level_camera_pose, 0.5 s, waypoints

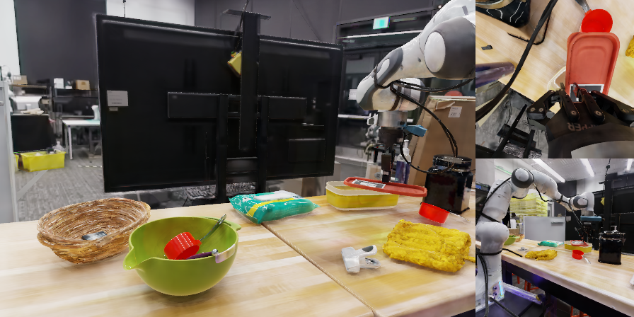R 506 228 1022, 1 100 -3, -53 -2 -85, 28. Camera 318, 1 17 99, 100 -3 0
R626557505501600497447498415028

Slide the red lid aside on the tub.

R626559506501600499448500415028
